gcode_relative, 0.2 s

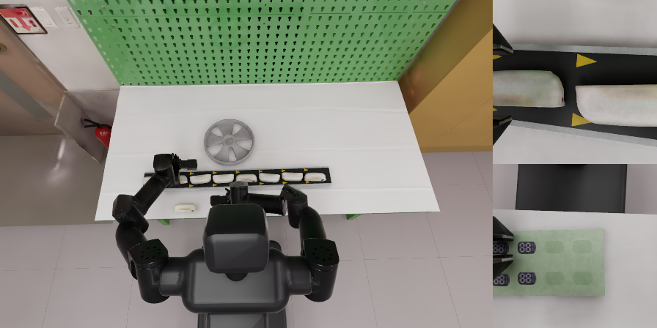R 347 16 16, 0 1 -100, 100 7 0, 11. L 495 347 75, 0 9 -100, -99 -10 -1, 63. Camera -23 -20 1427, 40 -1 -92, 0 -100 1

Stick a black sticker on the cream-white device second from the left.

T1 G91 G1 X1.4 Y-1.6 Z20.0 A0.5 B0.0 C0.0 S0.0
T2 G91 G1 X0.4 Y0.1 Z-12.0 A0.0 B0.0 C0.0 S64.4
